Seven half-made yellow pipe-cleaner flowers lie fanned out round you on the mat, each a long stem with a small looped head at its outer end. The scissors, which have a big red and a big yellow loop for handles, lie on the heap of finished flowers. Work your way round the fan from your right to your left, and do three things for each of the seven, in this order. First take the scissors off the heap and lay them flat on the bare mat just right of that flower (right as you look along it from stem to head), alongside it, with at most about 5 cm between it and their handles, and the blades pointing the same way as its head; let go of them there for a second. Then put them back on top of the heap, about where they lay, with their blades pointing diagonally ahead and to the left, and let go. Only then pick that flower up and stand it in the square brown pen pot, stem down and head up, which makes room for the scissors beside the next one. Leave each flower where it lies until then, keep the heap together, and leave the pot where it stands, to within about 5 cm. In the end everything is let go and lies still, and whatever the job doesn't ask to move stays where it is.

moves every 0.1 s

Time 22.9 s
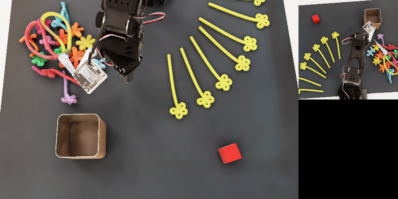C576 R492624290496599487430506571018

R514503498500481502500
R513503498499481502500
R513503499499481502500
R513503499499481502500
R514503498500480502500
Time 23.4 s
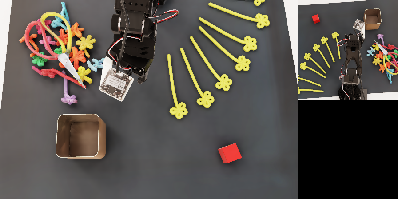C576 R498625289497599485410504544018

R514503498500481502500
R513503498499482502500
R511503499499485502500
R509504499500488501500
R509503499500488501500
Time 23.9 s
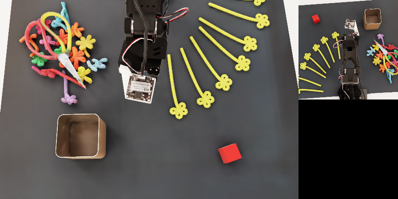C576 R502626288498598482402501518018

R509503499500488501500
R509503499500488501500
R507503500500491501500
R504503501501496500500
R503502501
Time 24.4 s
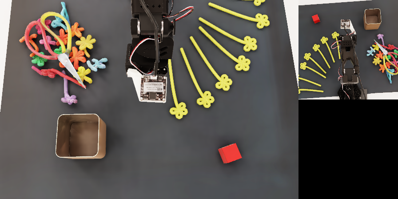C576 R505626288499598480400500505018

R503502501
R502502501
R502502500
R502502501
hold
hold
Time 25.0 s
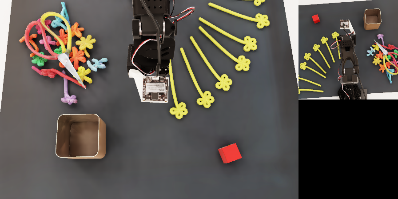C576 R505627288499598481400500504018

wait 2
R507503497503496500500
R515507494507492500500
R522510492510488500500
R525511492511487501500
R521514495509490501500
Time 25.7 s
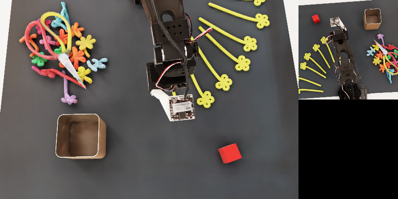C576 R515632285500600495401499487018

R515516497507492501500
R507515499504496501500
R501513500
R499508501501500500488
R499504501501500500488
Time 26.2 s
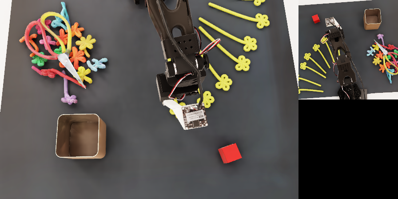C576 R519636284500600497402499481009

R499504503502500500493
R498503502
R498503502
R498503502
R498503502
R499495501
R499487501
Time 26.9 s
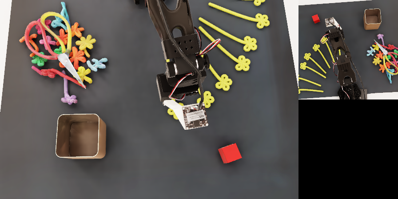C576 R519637284500600497402499481003

R497479499497502500500
R494472494491504498500
R493471492488505498500
R492476495488505498500
R495485497492503499500
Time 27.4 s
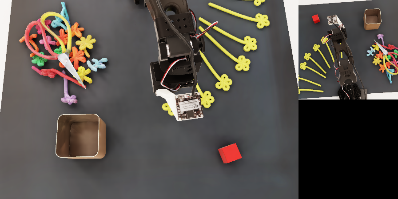C576 R516627283501599488401499486003

R498492497496502499500
R500495497
R500495497
R500495497
R500495497
R500496498
R500497499
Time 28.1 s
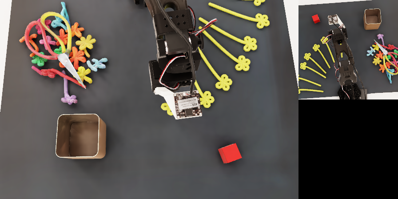C576 R515626283501599486401500486003

hold
hold
hold
hold
R497494495495501500500
R494488490491502499500
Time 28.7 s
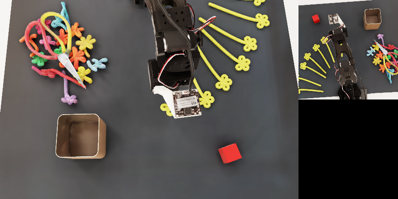C576 R515624282502598482401500488003

R490482485486503499500
R488477481482503499500
R486475480480503500500
R485476481481504500500
R484475482481504501500
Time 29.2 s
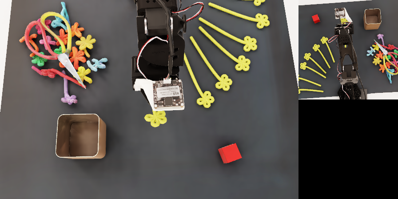C576 R508613273501588453400499496003

R484476483481503502500
R483474483480504502500
R482475483481504503500
R481475484482504504500
R480475484482504504500
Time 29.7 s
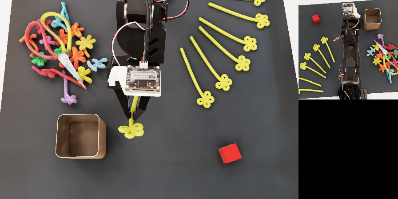C576 R498601264494568427400496505003

R478475485482505505500
R478477485483505505500
R475482486485506505500
R474485486486506505500
R471493488490507504500
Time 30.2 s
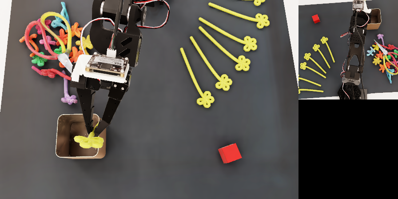C576 R486589256480542411402492518003

R470498489492507504500
R479514493497505503500
R488527496
R497534499503500500500
R501536501506499499500
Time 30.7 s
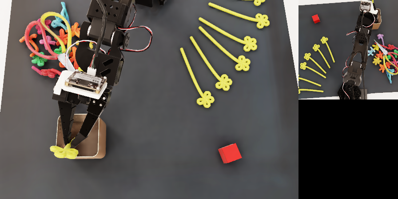C576 R478597253473536411404490525003

R502522500504499500500
R502518500503499500500
R502519500
R503520501503499500500
R503516501503499500500
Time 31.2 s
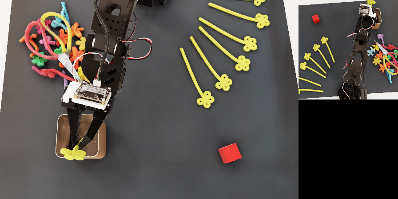C576 R478606253474540412403489524003

R502510500
R502509500502499500500
R503510500
R503511500503499500500
R503511500503498500500
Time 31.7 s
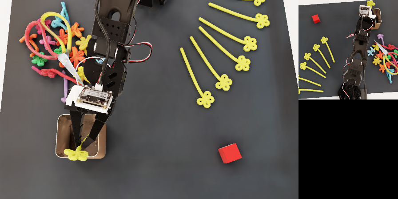C576 R478610253474542413403489523003

R502510500
R502508500
R503505500
R502503500
R503503499
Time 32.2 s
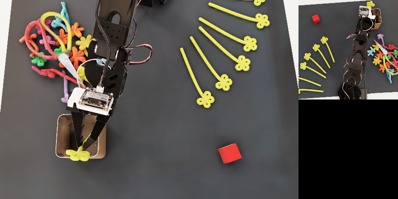C576 R478612253474543413403489523003

R503502499
R502502500
R501502500
hold
hold
